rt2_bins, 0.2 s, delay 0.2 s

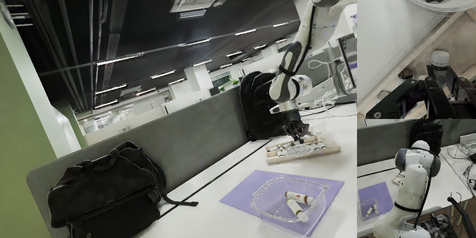R 591 -265 32, -1 9 -100, -98 18 3, 22. Camera 63 607 411, 88 -46 -6, -45 -81 -37

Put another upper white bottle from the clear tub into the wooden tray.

0 128 128 127 128 128 128 254
